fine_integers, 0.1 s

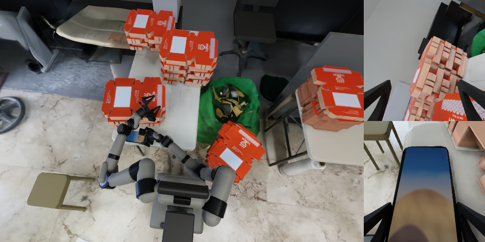R 349 318 22, 1 81 -58, 100 -1 0, 84. L 493 207 309, 73 -68 5, -23 -32 -92, 89. Camera -35 14 1244, 41 2 -91, 10 -99 2
34921,31755,2162,-16610,-16427,-8483,8436,49301,20663,30868,-11377,16186,-20413,8931

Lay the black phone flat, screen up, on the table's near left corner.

35137,32176,3028,-16471,-16435,-8673,4337,49302,20677,30868,-11382,16185,-20413,8931
